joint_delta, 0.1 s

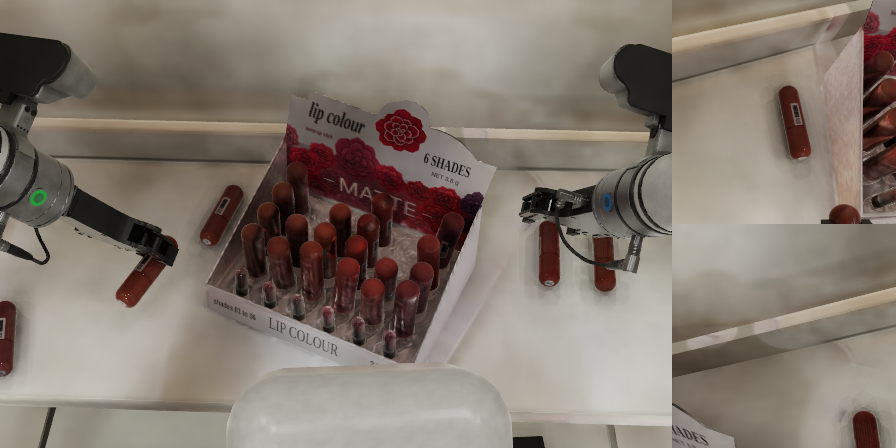R joints 42 89 -91 -107 -135 -94 235, 465 -171 60, 56 19 -81, -7 -96 -27, 41. L joints -39 -80 79 88 105 98 -182, 415 202 58, 29 -42 -86, -45 -85 26, 21. Camera -105 16 722, 64 2 -77, 4 -100 0

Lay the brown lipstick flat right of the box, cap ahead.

R461534541423531519537501 L456456486477488473423489
